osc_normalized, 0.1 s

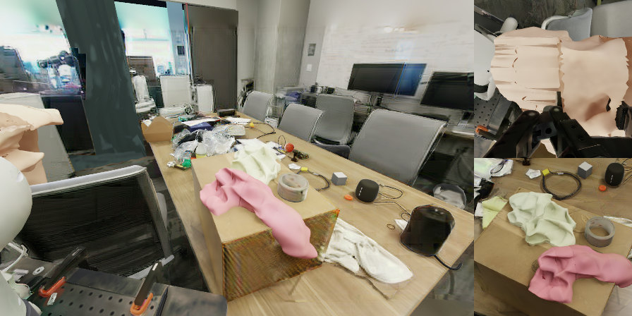R 256 349 544, 2 -2 -100, 86 51 1, 48. Camera -33 -338 643, 87 19 -45, 21 -98 1

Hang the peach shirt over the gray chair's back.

[-0.080, -0.048, -0.016, -0.004, 0.007, 0.000, 0.79]
